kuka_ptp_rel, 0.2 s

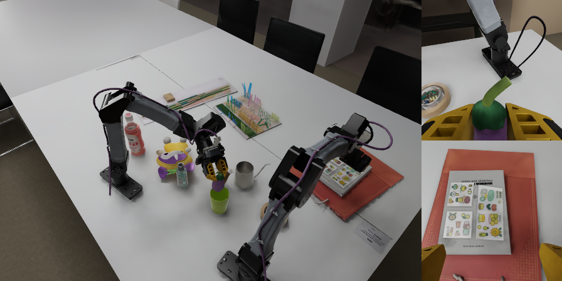R joints -8 112 98 -35 4 5, 520 -393 196, 64 -16 -75, -25 -97 0, 83. L joints -48 96 61 -10 63 42, 155 -75 193, -44 -84 -32, -89 46 -1, 23. Camera -357 -445 956, 57 45 -69, 62 -78 0

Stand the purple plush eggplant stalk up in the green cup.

R: GRIP(83.0)
L: PTP_REL {A1 -0.10, A2 2.63, A3 -2.90, A4 4.61, A5 0.19, A6 0.63}
L: GRIP(12.3)
